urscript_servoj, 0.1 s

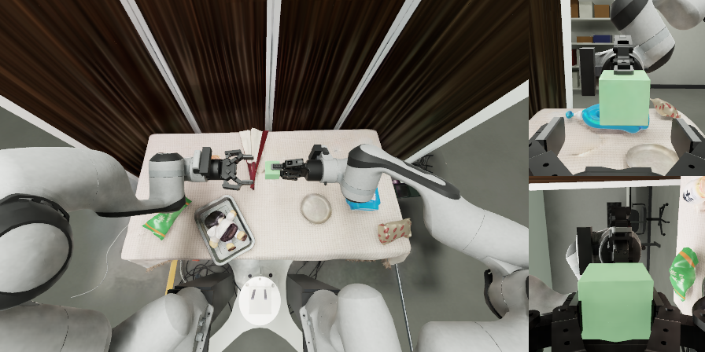R joints 96 -70 -103 -140 31 136 -80, 461 -57 241, -2 100 0, -1 0 -100, 44. L joints 37 21 -34 -136 -82 100 108, 465 26 235, 3 -100 -1, -100 -3 -1, 85. Camera 182 -19 861, 38 0 -92, 2 -100 1
servoj([1.6815, -1.2183, -1.7982, -2.4355, 0.5362, 2.3718, -1.3889]) # right
rq_move(122) # right
servoj([0.6403, 0.3747, -0.5880, -2.3720, -1.4248, 1.7404, 1.8881]) # left
rq_move(1) # left

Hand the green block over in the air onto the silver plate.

servoj([1.5936, -1.1199, -1.7936, -2.4503, 0.5095, 2.3247, -1.3470]) # right
rq_move(242) # right
servoj([0.6953, 0.3695, -0.5511, -2.3685, -1.3475, 1.6685, 1.8769]) # left
rq_move(0) # left
